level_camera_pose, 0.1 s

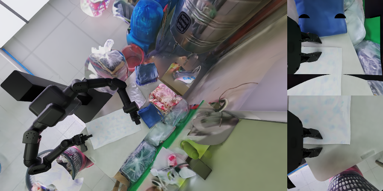R -605 1423 -314, 2 100 -7, -93 -1 -38, 41. L -71 1421 -120, 13 94 -32, -92 0 -40, 40. Camera 1438, 1 99 11, 100 -1 0
R349856172502600493407499462041 L482855220513594468408500460040

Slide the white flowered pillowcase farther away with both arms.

R348856172502600493407499462024 L482856220513594468408500460024
